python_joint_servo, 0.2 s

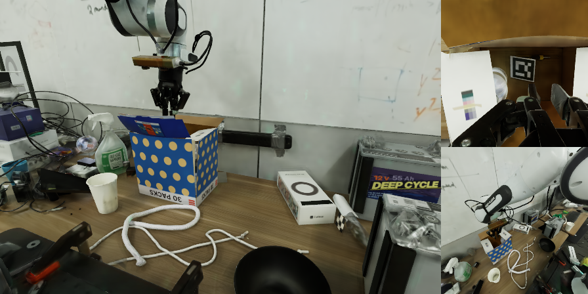R joints 17 32 2 -97 4 122 16, 601 227 277, -16 5 -99, -1 100 5, 19. Camera -5 -249 451, 84 41 -35, 43 -90 -2
arm.servo_j([0.292, 0.552, 0.042, -1.686, 0.063, 2.128, 0.275])
arm.gripper.move(0.019)

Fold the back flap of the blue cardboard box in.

arm.servo_j([0.193, 0.519, 0.065, -1.712, 0.201, 2.209, 0.119])
arm.gripper.move(0.060)
